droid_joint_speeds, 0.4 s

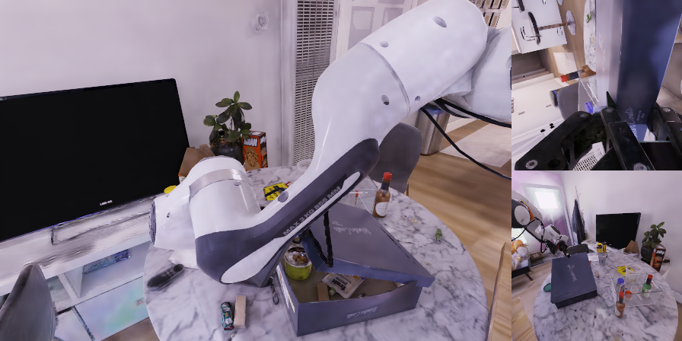R joints 28 51 16 -73 -45 66 73, 510 196 218, -21 -88 -43, 27 37 -89, 29. Camera 249 586 600, 65 -61 -45, -70 -71 -5

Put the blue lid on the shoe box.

[0.07, 0.19, -0.03, 0.20, -0.05, 0.02, -0.05, 0.41]
